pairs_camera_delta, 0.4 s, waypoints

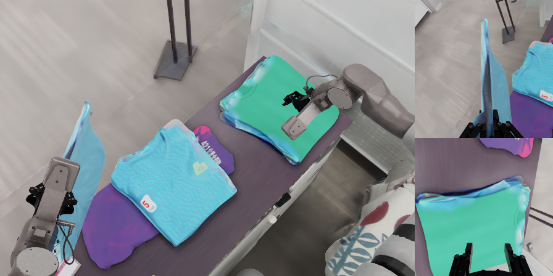R 250 -82 1185, -30 15 94, -66 -75 -9, 49. L -304 94 823, -12 -44 89, 90 32 29, 10. Camera 1195, 0 -45 -89

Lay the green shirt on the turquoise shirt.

R: position x=+51 y=+20 z=+41 rotation rx=-4.8 ry=+4.4 rz=-2.5 grip=+1 | L: position x=-21 y=+14 z=-11 rotation rx=+0.2 ry=-2.8 rz=-3.9 grip=-10
